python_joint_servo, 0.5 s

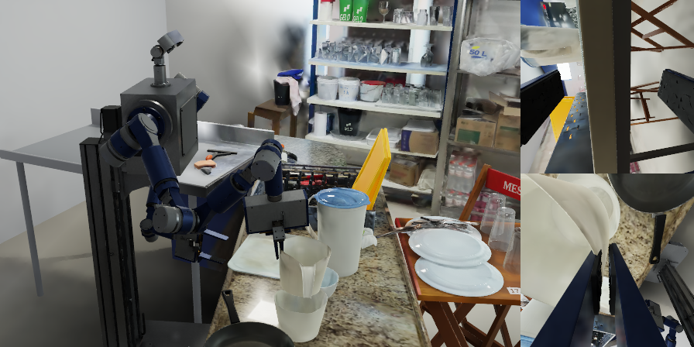R joints -49 45 104 -83 49 135 71, 437 -521 246, 5 23 -97, -97 -20 -10, 5. L joints -52 -112 147 -44 147 73 -35, 200 -38 -15, 96 -21 -17, -16 4 -99, 86. Camera 521 -1774 918, -10 93 -34, 99 11 0
right.servo_j([-0.858, 0.793, 1.823, -1.454, 0.854, 2.348, 1.234])
right.gripper.move(0.005)
left.servo_j([-0.909, -1.961, 2.561, -0.763, 2.567, 1.276, -0.607])
left.gripper.move(0.086)

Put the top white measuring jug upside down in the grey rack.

right.servo_j([-0.838, 0.772, 1.788, -1.452, 0.897, 2.337, 1.254])
right.gripper.move(0.000)
left.servo_j([-0.929, -1.977, 2.551, -0.696, 2.586, 1.321, -0.646])
